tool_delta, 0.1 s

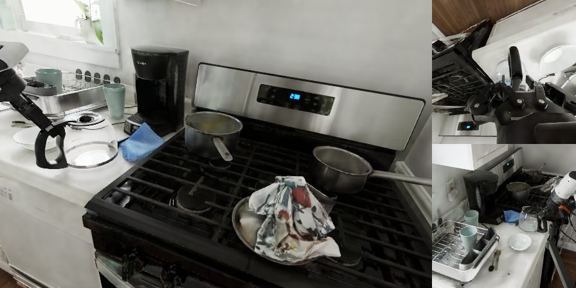R -397 274 527, 29 88 37, -77 -2 64, 60. Camera 408, 5 46 89, 99 -11 0

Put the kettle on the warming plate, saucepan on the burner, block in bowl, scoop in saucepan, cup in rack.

R503501536502501501499
